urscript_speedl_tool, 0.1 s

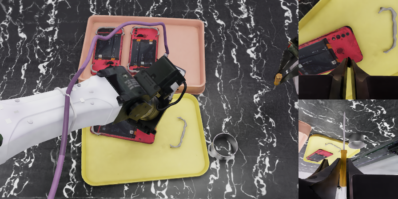R 297 552 327, -17 98 -12, 56 -1 -83, 10. L -3 656 254, 20 93 30, 85 -1 -53, 7. Camera 710, 0 90 44, 100 0 0

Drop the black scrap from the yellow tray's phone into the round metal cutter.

speedl(in_tool([0.000, 0.000, 0.000, 0.00, 0.00, 0.00]), a=5) # right
rq_move(255) # right
speedl(in_tool([0.064, 0.135, -0.011, -0.07, 0.04, 0.12]), a=5) # left
rq_move(255) # left
